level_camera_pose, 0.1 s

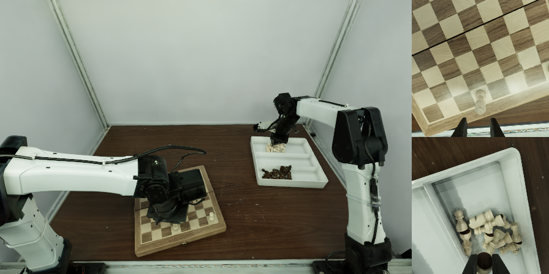R 305 573 672, -6 95 30, 36 -26 89, 17. L -101 547 306, 1 96 27, 99 3 -12, 23. Camera 656, 0 63 78, 100 1 0
R576643418494595530536474589017 L475637326501596527599503488023

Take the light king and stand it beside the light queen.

R576641419493594533536472589003
